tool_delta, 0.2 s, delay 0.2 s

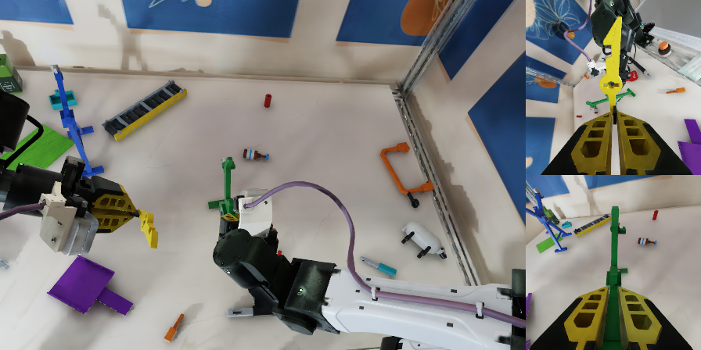R 17 580 271, -30 49 82, 95 17 24, 10. L -132 443 210, 86 51 7, -30 61 -74, 3. Camera 699, 10 84 54, 99 -12 0

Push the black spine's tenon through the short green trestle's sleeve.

R516488486515501494490 L510501505495501475497
